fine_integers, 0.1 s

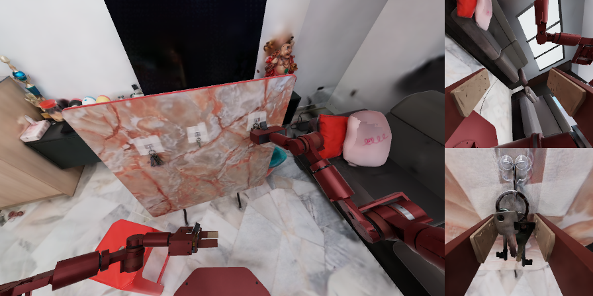R 807 -184 448, 84 27 -47, 30 -95 0, 39. L 336 26 349, 0 -100 0, -50 0 87, 69. Base. Camera 226 0 975, 65 -1 -76, -1 -100 0
80685,-18392,44793,-25374,-3940,-15207,3904,33590,2640,34941,15293,-4057,4134,6850,0,0,0

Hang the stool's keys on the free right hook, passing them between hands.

80736,-18328,44629,-25082,-3907,-15591,2399,33589,2660,34936,15288,-4053,4123,6725,0,0,0
